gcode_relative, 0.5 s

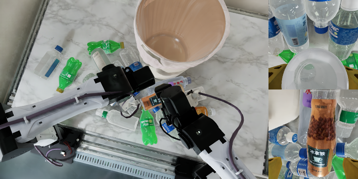R 234 -81 122, 37 28 -89, -69 -55 -46, 78. L 252 113 137, 27 27 -93, -79 61 -5, 59. Camera 143 8 759, 16 4 -99, 24 -97 0

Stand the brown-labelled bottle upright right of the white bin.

T1 G91 G1 X15.5 Y14.6 Z-50.1 A-1.2 B1.4 C0.1 S76.4
T2 G91 G1 X0.5 Y-0.2 Z-0.2 A0.3 B0.1 C0.0 S48.1
